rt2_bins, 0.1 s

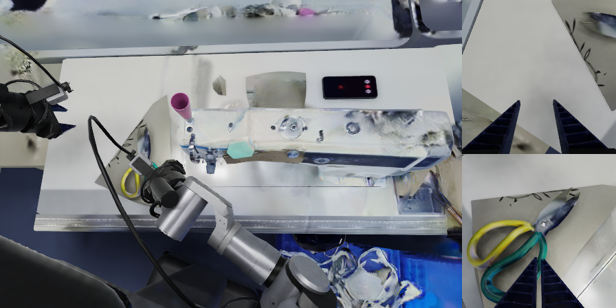R 277 173 32, 23 65 -72, 94 -33 0, 8. L 322 432 120, 37 -10 -92, -63 -75 -17, 50. Camera 207 -139 861, 22 15 -96, 35 -93 -7

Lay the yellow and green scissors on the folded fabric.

0 128 127 125 128 128 128 255 128 128 128 128 128 128 131
